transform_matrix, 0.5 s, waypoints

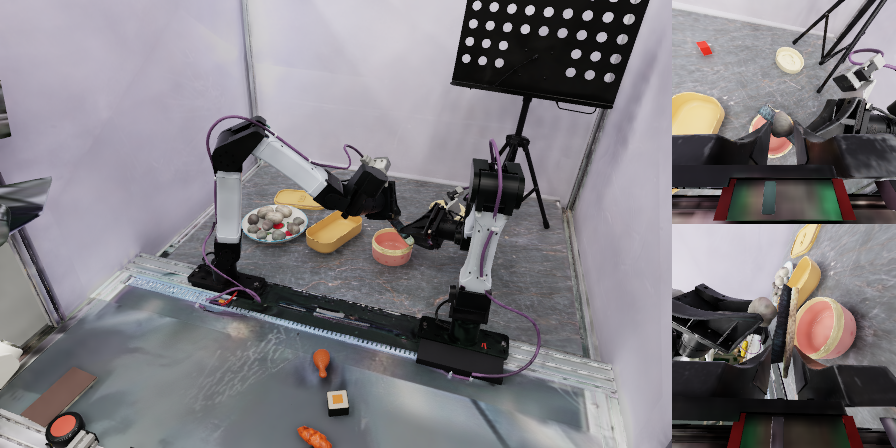R 246 -118 109, 29 94 -15, 39 -27 -88, 32. L 272 -68 151, 89 -30 -34, -20 -94 29, 34. Camera -778 -256 817, 79 26 -56, 32 -95 0
right matrix: 0.872 0.391 0.295 0.246 -0.199 -0.267 0.943 -0.118 0.448 -0.881 -0.155 0.109; gripper: 0.032
left matrix: 0.406 -0.202 0.891 0.272 0.191 -0.935 -0.299 -0.068 0.894 0.291 -0.341 0.151; gripper: 0.034

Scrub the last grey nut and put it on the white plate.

right matrix: 0.880 0.389 0.273 0.243 -0.183 -0.252 0.950 -0.117 0.439 -0.886 -0.151 0.108; gripper: 0.000
left matrix: 0.415 -0.140 0.899 0.301 0.207 -0.948 -0.243 -0.043 0.886 0.287 -0.364 0.146; gripper: 0.000
